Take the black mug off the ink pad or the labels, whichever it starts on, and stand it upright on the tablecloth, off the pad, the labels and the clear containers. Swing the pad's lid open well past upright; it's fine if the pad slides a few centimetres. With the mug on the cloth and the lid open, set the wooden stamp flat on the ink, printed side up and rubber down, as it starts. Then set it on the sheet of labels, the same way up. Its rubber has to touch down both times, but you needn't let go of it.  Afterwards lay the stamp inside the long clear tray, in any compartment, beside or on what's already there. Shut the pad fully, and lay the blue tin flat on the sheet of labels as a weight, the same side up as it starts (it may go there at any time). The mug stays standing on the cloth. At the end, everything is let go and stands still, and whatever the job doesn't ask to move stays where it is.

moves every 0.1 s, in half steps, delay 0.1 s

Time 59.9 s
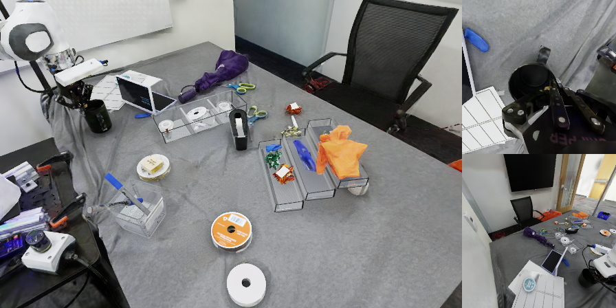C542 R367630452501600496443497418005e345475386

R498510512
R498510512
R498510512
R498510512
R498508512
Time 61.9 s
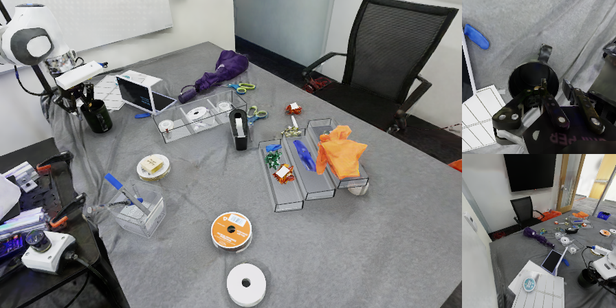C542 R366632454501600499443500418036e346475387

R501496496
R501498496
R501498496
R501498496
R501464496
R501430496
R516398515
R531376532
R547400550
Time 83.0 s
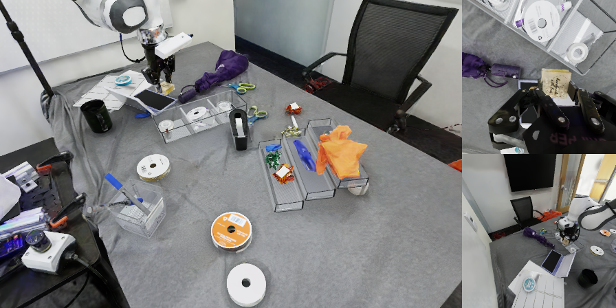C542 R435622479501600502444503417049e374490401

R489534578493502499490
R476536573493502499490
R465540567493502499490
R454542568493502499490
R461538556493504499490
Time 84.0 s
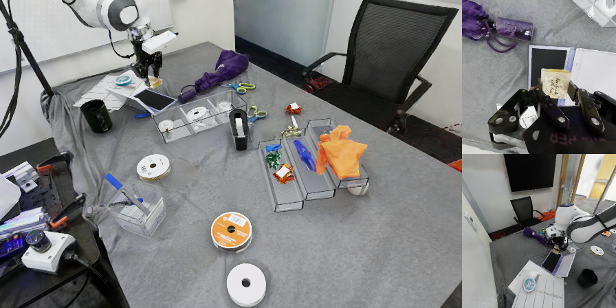C542 R416628502500600502445501416049e372497413

R473568534494504498490
R482570529495504496490
R494576526495504496490
R503574522497502495490
R511570519
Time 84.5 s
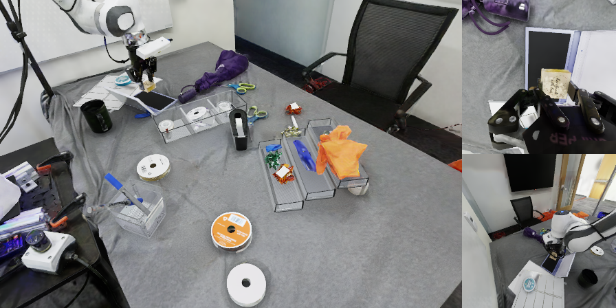C542 R409635505499600500445499417049e372501417

R515562517499502494490
R514556514499502494490
R514550514499502494490
R516548512498502493490
R516542512498502493490
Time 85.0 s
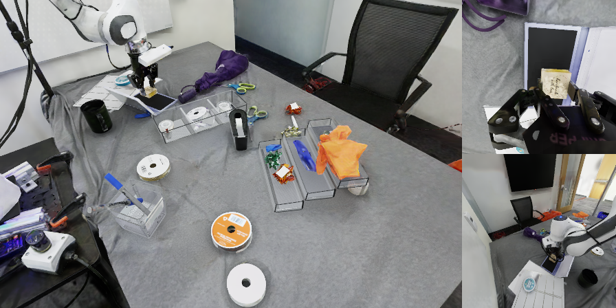C542 R409641506498600500445499416049e373505419

R514542511498502493490
R514544511498502493490
R514544511498502493490
R514540511498502493490
R513534513498502493490
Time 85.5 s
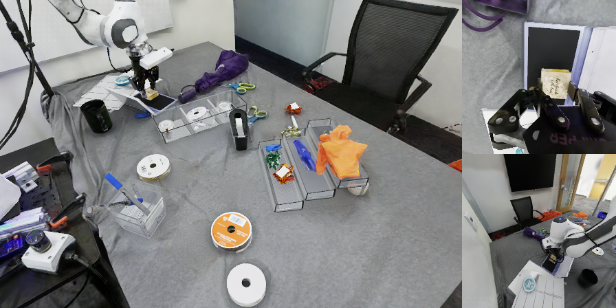C542 R409644506499600500445499416049e374506420

R511530512498502493490
R511528512498502493490
R510526510
R507520508
R505510504
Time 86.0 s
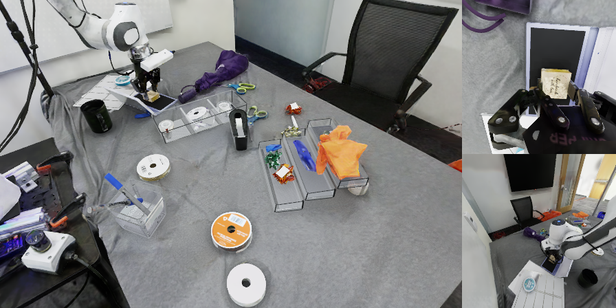C542 R410647507501600499445500417049e374508422

R503506500
R502506497
R501506496
R501506496
R497472498
R493438499
R468426508
R439418513
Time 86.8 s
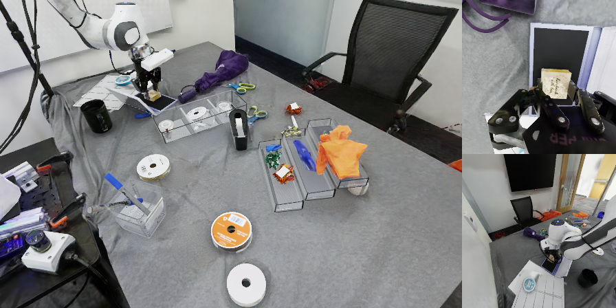C542 R411646509502600500444501417049e373509423

R413418513
R396434512
R390452507495500503490
R389466501495500503490
R418472491495500503490
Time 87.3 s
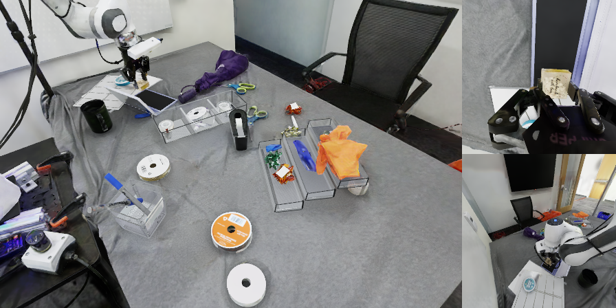C542 R398638517502600501444502417049e368505423

R422474489
R419472492
R410470497
R424470493
R420472495
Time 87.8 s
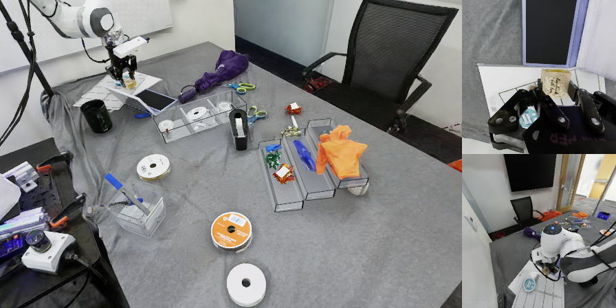C542 R383638521502600501444502417049e363505426

R418472496
R410472500
R431472494
R440492495
R452508493
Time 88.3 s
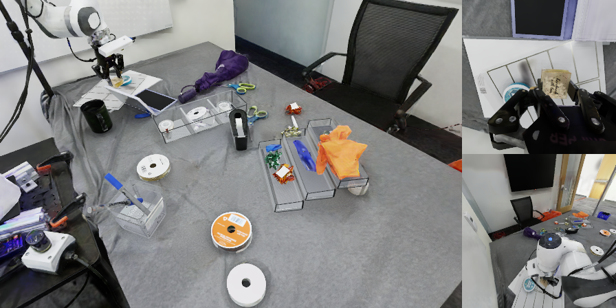C542 R369638525501600501444502417049e358505428

R465516493
R476528491
R487530494
R494528498
R499520502
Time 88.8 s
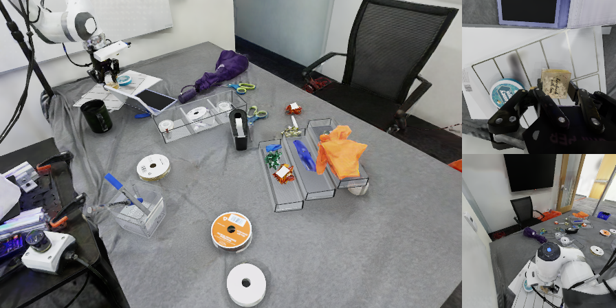C542 R363643524501600499444500417049e356507430

R499514502
R500510503
R499508502
hold
R499504502
